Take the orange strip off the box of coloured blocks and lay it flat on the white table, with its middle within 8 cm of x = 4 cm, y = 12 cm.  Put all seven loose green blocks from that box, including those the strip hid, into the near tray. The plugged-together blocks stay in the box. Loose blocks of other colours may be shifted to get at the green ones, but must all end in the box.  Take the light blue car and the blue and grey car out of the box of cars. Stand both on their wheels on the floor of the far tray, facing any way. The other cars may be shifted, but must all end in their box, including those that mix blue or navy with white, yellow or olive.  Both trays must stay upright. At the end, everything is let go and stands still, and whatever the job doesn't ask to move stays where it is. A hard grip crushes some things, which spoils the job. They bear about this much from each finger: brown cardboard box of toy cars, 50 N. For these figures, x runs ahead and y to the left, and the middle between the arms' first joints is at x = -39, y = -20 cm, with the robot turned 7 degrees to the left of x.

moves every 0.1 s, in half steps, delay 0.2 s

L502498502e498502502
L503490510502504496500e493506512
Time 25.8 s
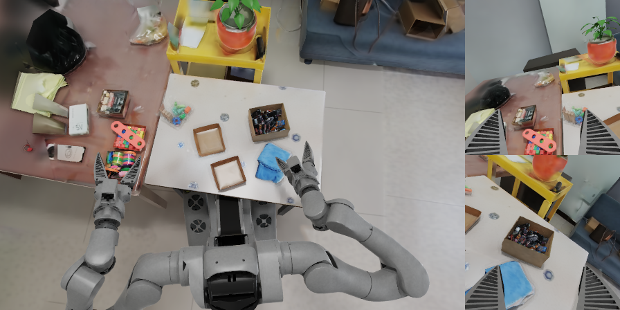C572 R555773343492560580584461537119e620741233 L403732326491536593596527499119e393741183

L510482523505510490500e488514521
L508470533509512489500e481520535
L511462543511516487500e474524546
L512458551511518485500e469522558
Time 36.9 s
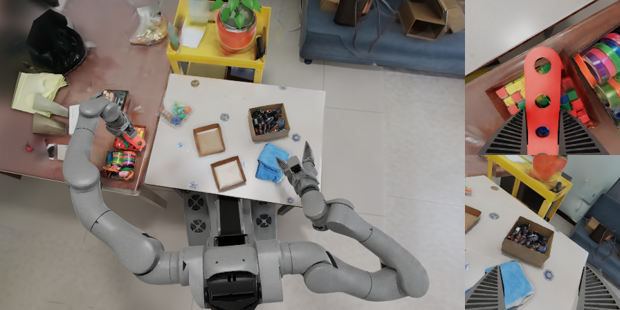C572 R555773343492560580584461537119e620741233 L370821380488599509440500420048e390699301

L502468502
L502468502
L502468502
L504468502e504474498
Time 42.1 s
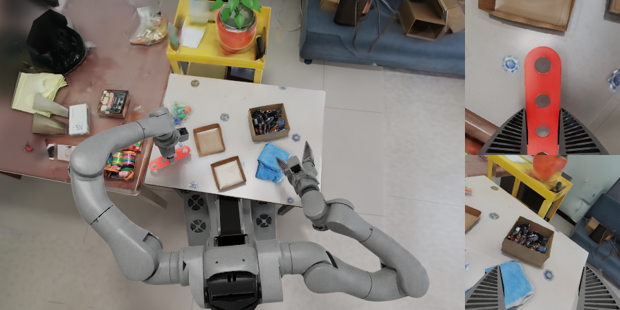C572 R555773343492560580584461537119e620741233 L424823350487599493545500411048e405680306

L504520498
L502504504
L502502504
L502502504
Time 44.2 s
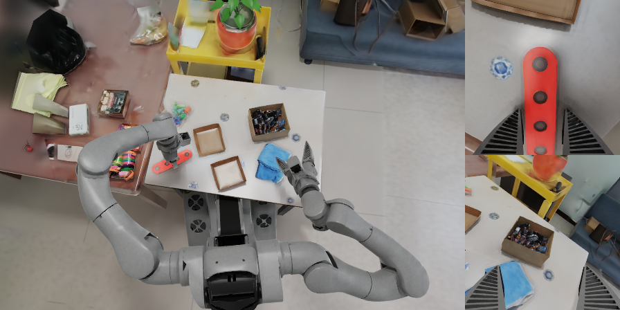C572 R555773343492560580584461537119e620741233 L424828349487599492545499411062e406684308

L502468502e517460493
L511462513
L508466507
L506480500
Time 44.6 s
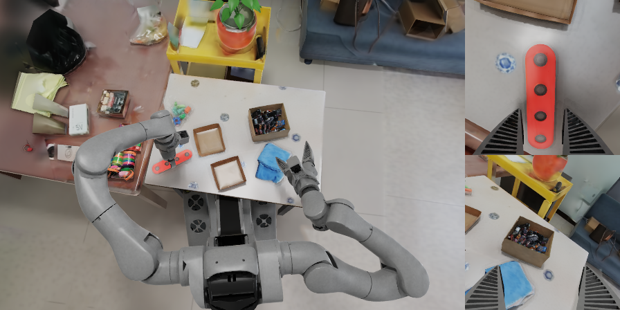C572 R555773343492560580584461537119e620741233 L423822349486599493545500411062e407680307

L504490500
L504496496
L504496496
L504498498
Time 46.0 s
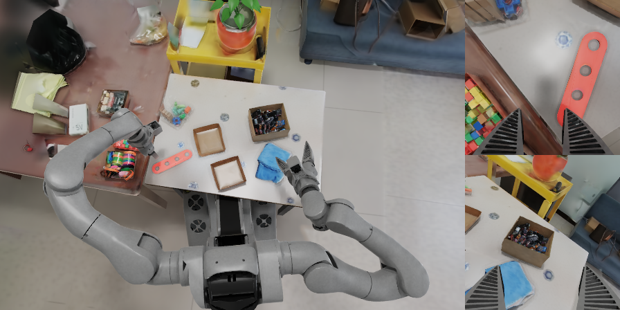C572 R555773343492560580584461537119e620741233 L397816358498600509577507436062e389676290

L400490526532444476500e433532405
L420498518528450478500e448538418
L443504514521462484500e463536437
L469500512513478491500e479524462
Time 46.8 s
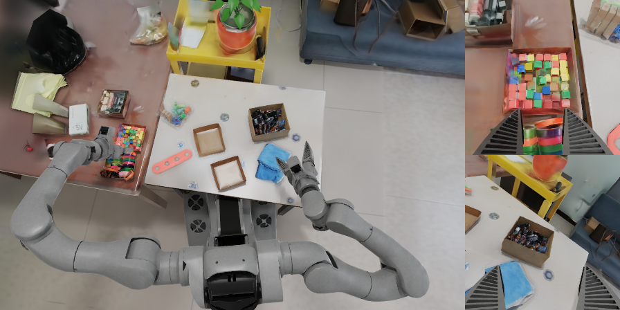C572 R555773343492560580584461537119e620741233 L373817362507593536599500483062e372684267

hold
hold
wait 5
L503504510502500500460
L508506523504500498460
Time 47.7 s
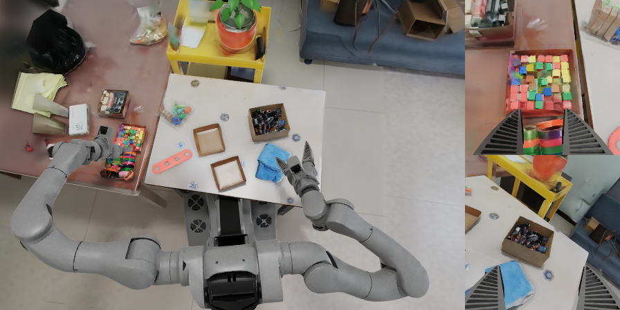C572 R555773343492560580584461537119e620741233 L372816362506593536599500483062e372684267

L511508519502500498460
L511512517502500498481
L512512521504500498495e499512510
L511512519e499512508
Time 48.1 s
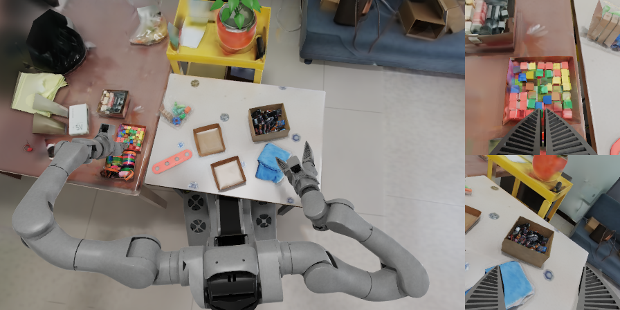C572 R555773343492560580584461537119e620741233 L374817367507592539599500483000e373684269

L507518513
L507518513
L511512515
L511512519
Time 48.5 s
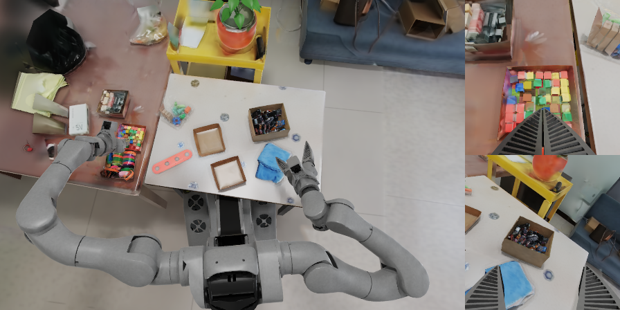C572 R555773343492560580584461537119e620741233 L375818372507591541599499484000e374685273

L510512523
L511512517
L513514517
L514512521
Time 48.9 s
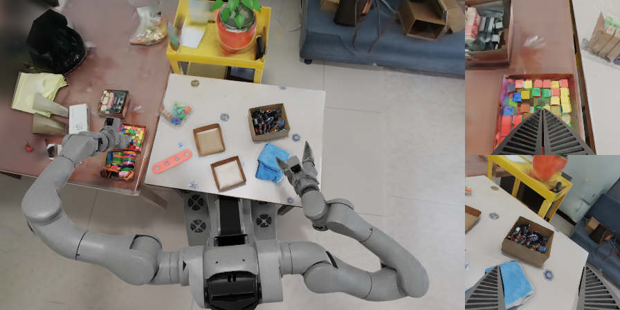C572 R555773343492560580584461537119e620741233 L376820377507591541599500484000e376685279

L515512517
L512512507
L508512501
L506512498
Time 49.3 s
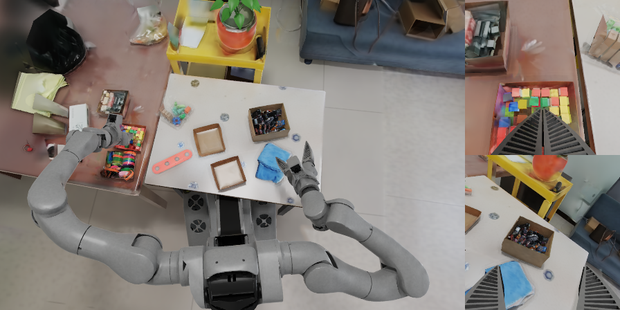C572 R555773343492560580584461537119e620741233 L378821380507591540599500484000e378686283

L506512498
L506508496
L506506494
L509506489
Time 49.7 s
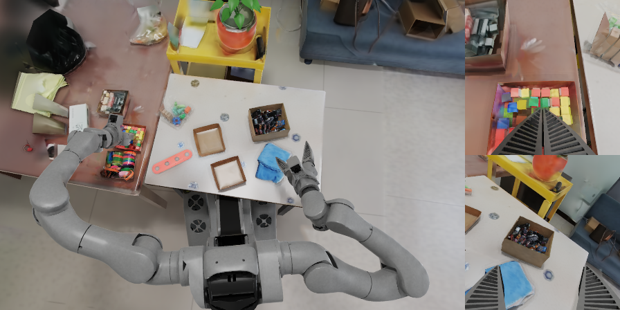C572 R555773343492560580584461537119e620741233 L378823380507591541599500484000e379687283

L511506483
L515506483
L517504487
L521506490
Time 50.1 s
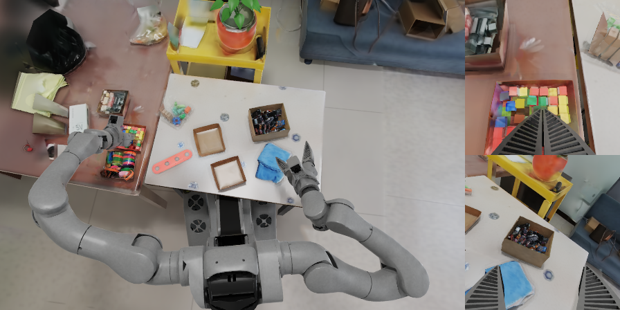C572 R555773343492560580584461537119e620741233 L379823379507591541599500484000e378687282

L523506490
L525504492
L525504490
L519504491
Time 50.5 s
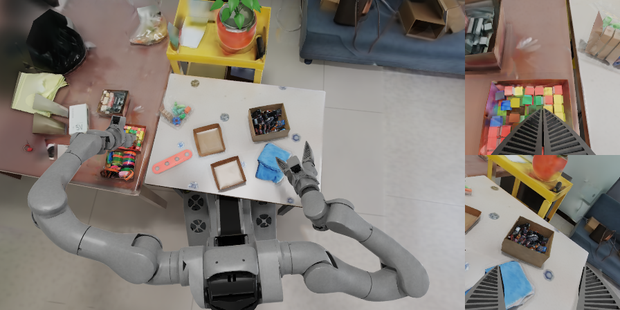C572 R555773343492560580584461537119e620741233 L381823379506591541599500484000e378686282

L513504493
L511498493
L510490495
L499490492
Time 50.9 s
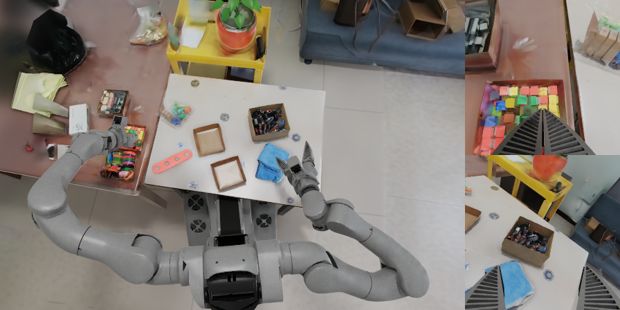C572 R555773343492560580584461537119e620741233 L383823379507591541599500484000e378686281

L489494489
L485498489
L485498491
L485498491
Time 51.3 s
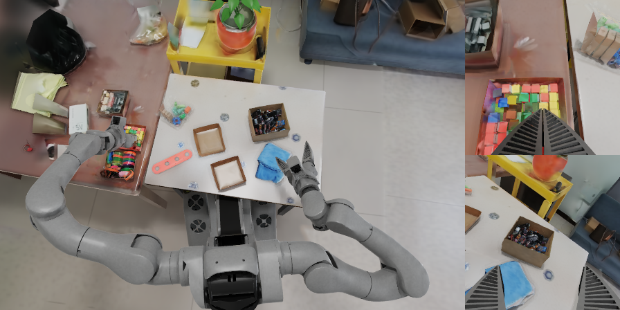C572 R555773343492560580584461537119e620741233 L381821377507591540599499484000e377686280

L485498491
L487498491
L489500491
L488500493
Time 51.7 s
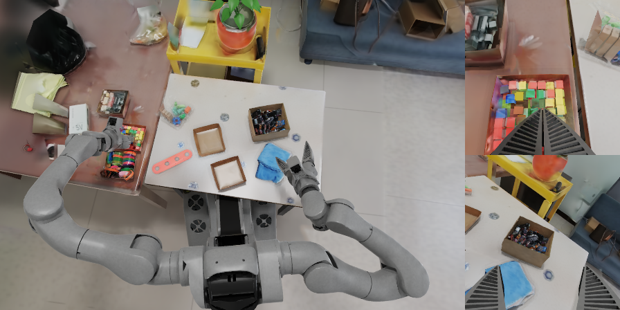C572 R555773343492560580584461537119e620741233 L378821376507591540599499484000e376686278

L488500493
L491500491
L493500491
L494500494
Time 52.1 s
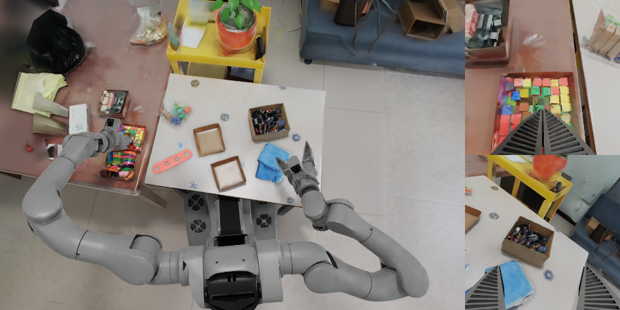C572 R555773343492560580584461537119e620741233 L376820375507591540599499484000e376686277

L496500496
L495494486
L496488478
L501486482
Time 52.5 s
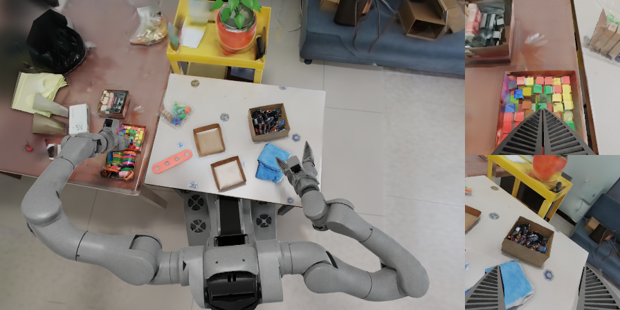C572 R555773343492560580584461537119e620741233 L374820374507591540599500484000e375686276

L502492494
hold
L502502496
L502502496
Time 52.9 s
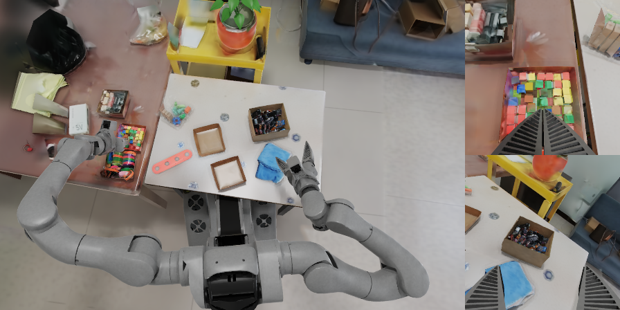C572 R555773343492560580584461537119e620741233 L374818372507591540599499484000e374685273

L502502496
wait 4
L501502508502496500519
L503506516502492500519
L509506517500492498514
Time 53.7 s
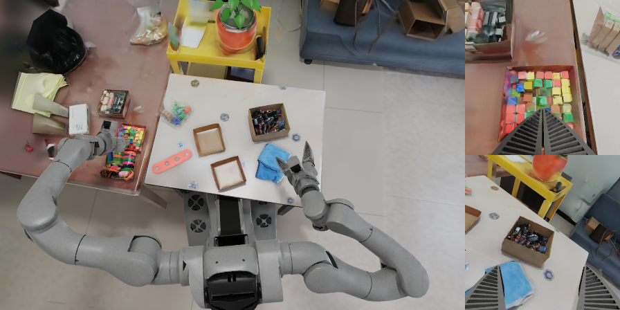C572 R555773343492560580584461537119e620741233 L374818372506591541599500484005e374685273

L505508512500494500500
L503508514500494500500
L505508514500494498500
L503506512
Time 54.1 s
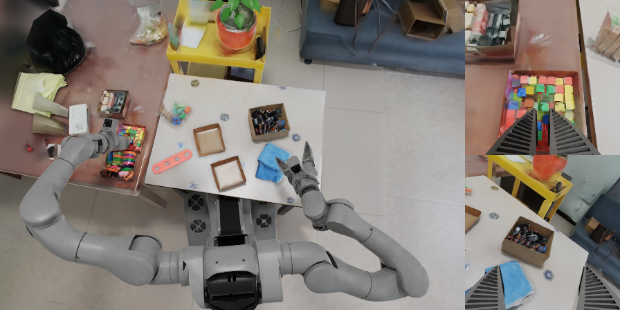C572 R555773343492560580584461537119e620741233 L375819375504591541599500489017e375686276

L503506510
L503504512
L503504512
L505504510
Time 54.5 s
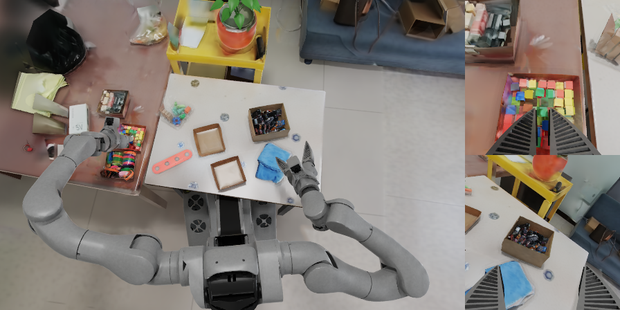C572 R555773343492560580584461537119e620741233 L375820377504591541600500490017e376686278

L505504510
L505502510
L506502506
L506504504
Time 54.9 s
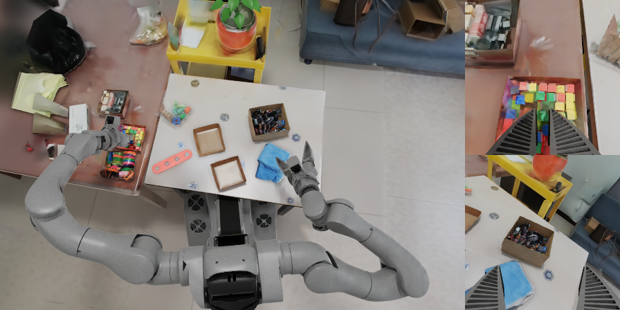C572 R555773343492560580584461537119e620741233 L375821379503591541600501490017e377686280

L504506504
L504506502
L504506502
L504506502e507498511
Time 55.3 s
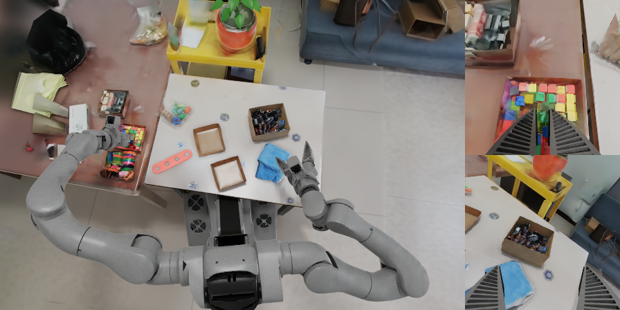C572 R555773343492560580584461537119e620741233 L375822379504591541600501490017e377686281

L504506502
L504506502
L504510500
L504510498
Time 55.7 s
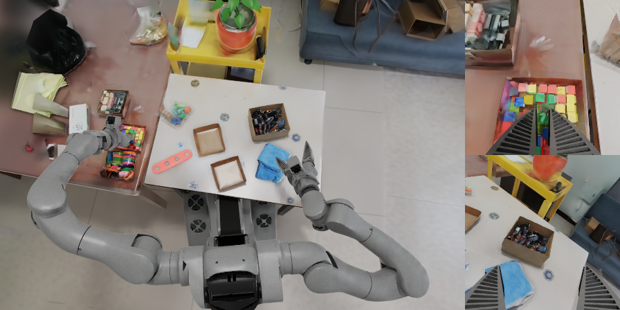C572 R555773343492560580584461537119e620741233 L375822379504591542600501490017e378686282

L504510494
L504508494
L504508494
L505508492
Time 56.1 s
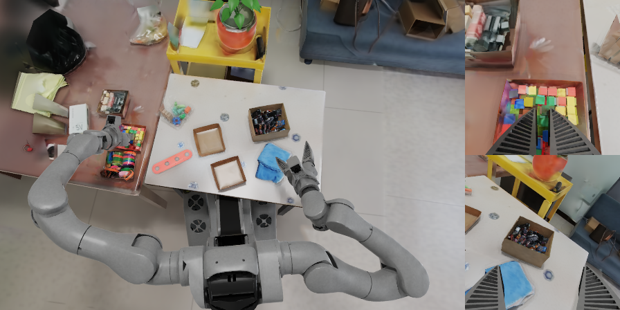C572 R555773343492560580584461537119e620741233 L375823380504591542600501490017e378686282

L505508492
L503508492
L503508492
L505508492
L505508492
L505508492
L505508492
L505508492
L505508492
L505500492
L505494492
L503488492
L502484494
L501486488
L499490484500502500500
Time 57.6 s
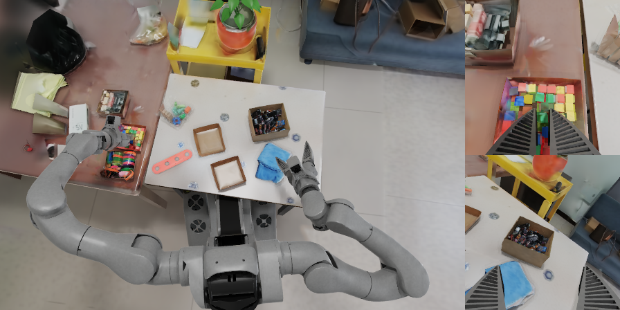C572 R555773343492560580584461537119e620741233 L376821378504591541600500490017e378685281

L497492486
L501490488500504498500
L501492488
L501492490
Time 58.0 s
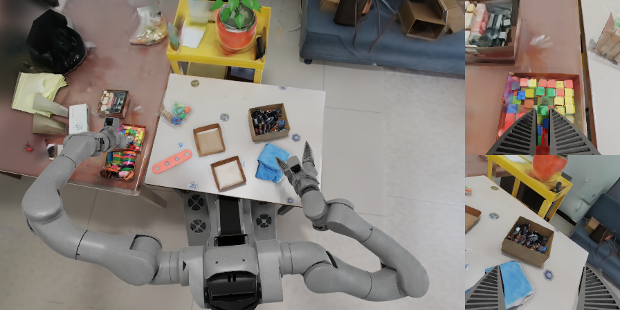C572 R555773343492560580584461537119e620741233 L375819375505591541599500489017e376684277

L501494490500502500500
L501496492
L503496492500504498500
L501496492
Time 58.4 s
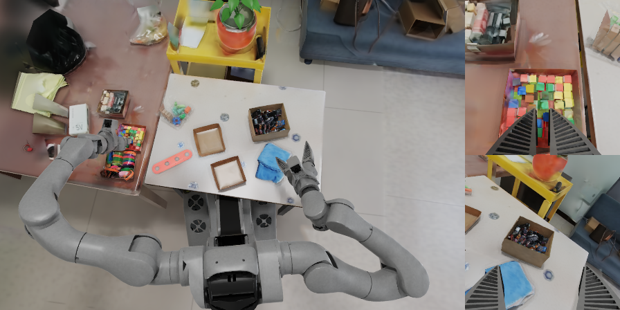C572 R555773343492560580584461537119e620741233 L374818373505591541599500488017e375684275

L501496492
L502496494
L500496494
L500496496500502500500
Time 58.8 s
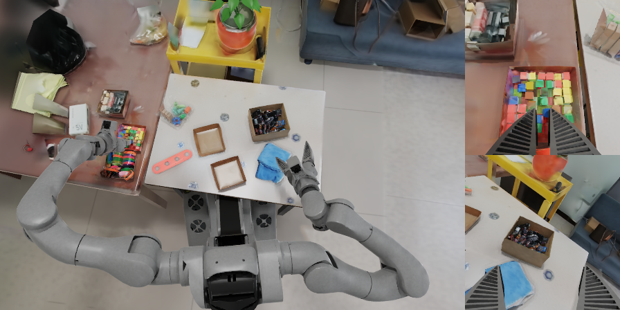C572 R555773343492560580584461537119e620741233 L374818371506591541599499486017e374684273

L500498496
L502498494e493508485
L503498492e491508483
L501502488500502498500
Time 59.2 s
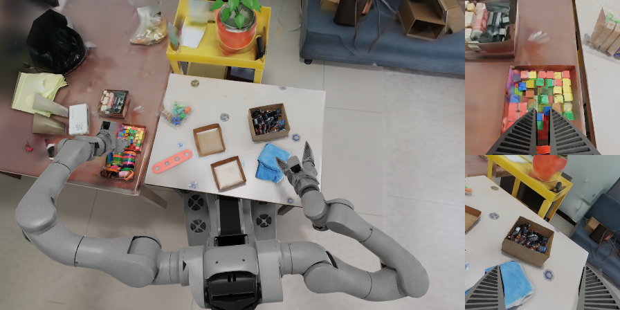C572 R555773343492560580584461537119e620741233 L374817371506591541599500485017e373684271

L499500490
L502496494
L502496494
L502498496
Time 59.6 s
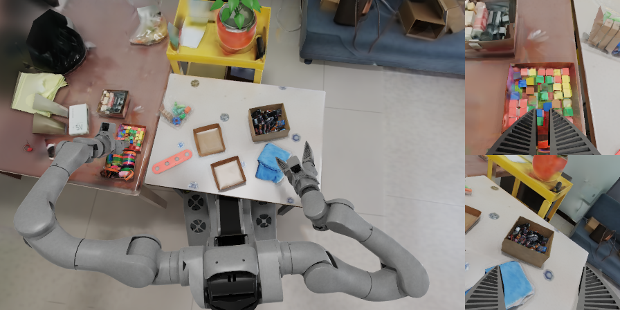C572 R555773343492560580584461537119e620741233 L374817369507591541599500484017e372686268

hold
hold
hold
hold
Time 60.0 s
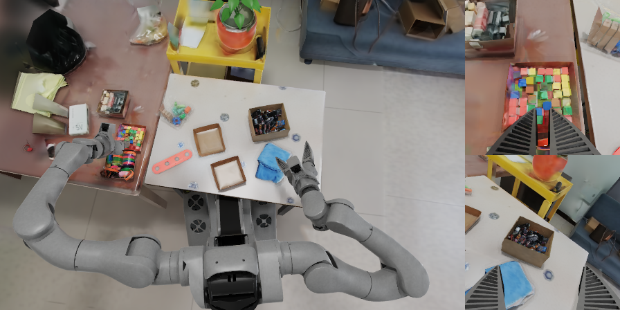C572 R555773343492560580584461537119e620741233 L374816368507591541599499484017e372686268

L503504510500498500496
L505508518500492500500
L501508516500492500500
L499510512498494500500
L501508518500492500500
L501510518500492502500
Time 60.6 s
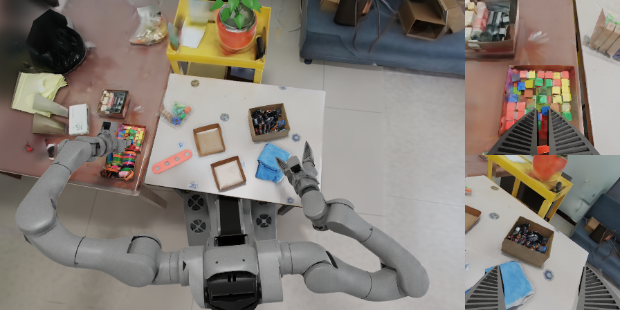C572 R555773343492560580584461537119e620741233 L375818371506591541599499488014e373685272

L501510516
L501508516
L501508514
L503506514
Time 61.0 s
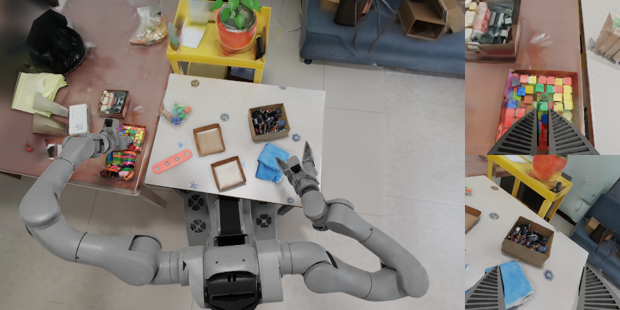C572 R555773343492560580584461537119e620741233 L375819375503591541600500491014e375685276

L503506512
L503506512
L503504512
L503504510
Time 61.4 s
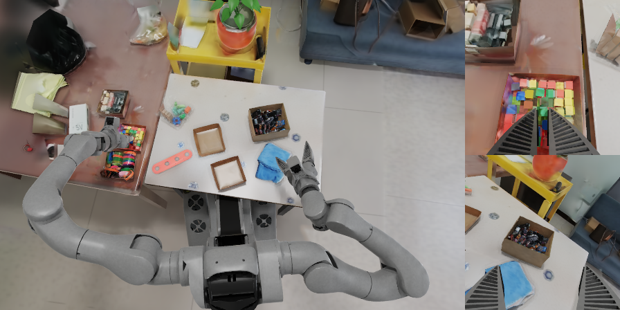C572 R555773343492560580584461537119e620741233 L375820377503591541600501491014e376685279

L503504510
L503504510
L501502508
L502504506
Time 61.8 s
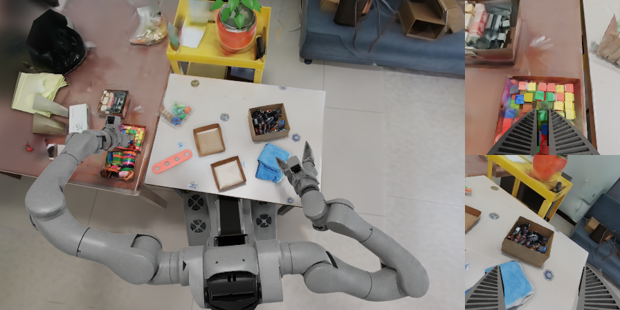C572 R555773343492560580584461537119e620741233 L376821378503591541600501491014e377686281

L502506506
L502506504
L502506502
L504506504
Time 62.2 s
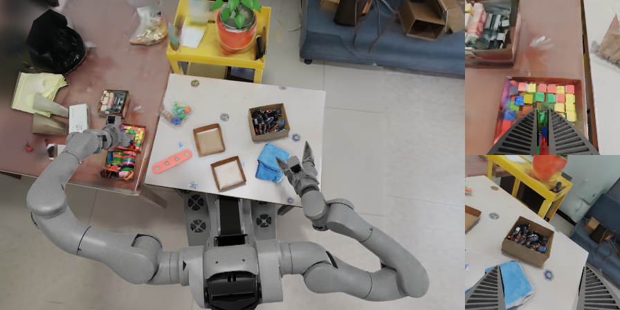C572 R555773343492560580584461537119e620741233 L375822379503591540600501491014e378686282

L502504504
L502504504
L502506504
L502506504
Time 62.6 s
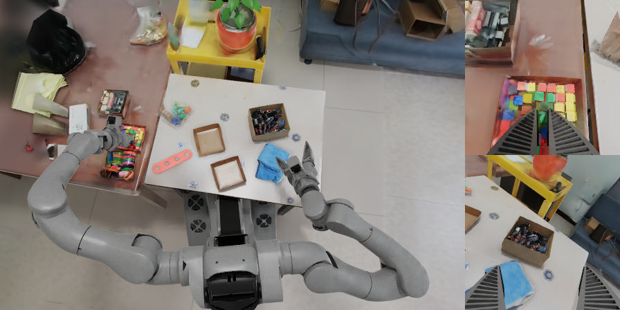C572 R555773343492560580584461537119e620741233 L376823379503591541600501491014e378687282

L502502502
L502500504
hold
hold
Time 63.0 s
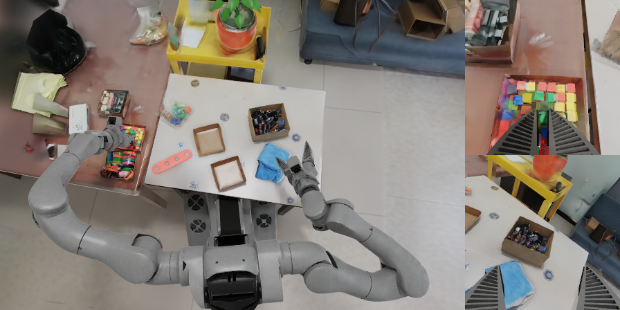C572 R555773343492560580584461537119e620741233 L376824379503591540600501491014e378687282

hold
hold
hold
hold
hold
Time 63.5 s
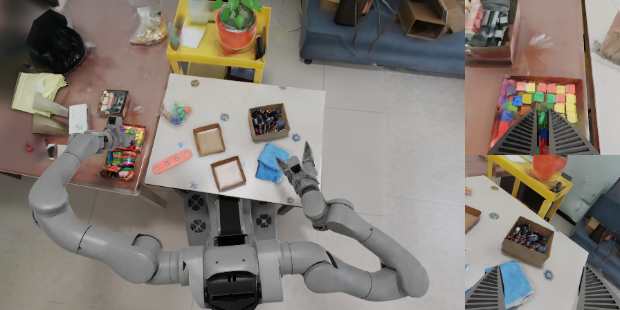C572 R555773343492560580584461537119e620741233 L376824379503591541600500492014e378687283

L500500500500500500495
L500500500500500500495
L500500500500500500495
L500500500500500500495
L500500500500500500495
L500500500500500500495
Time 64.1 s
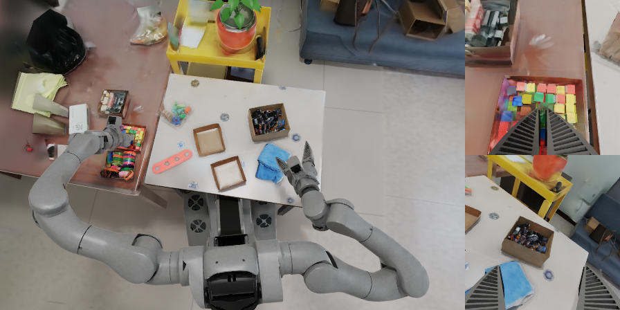C572 R555773343492560580584461537119e620741233 L376824379503591541600500492008e378687283

L500500500500500500495
L500490500500500500507
L500480500
L500474498
L500474496
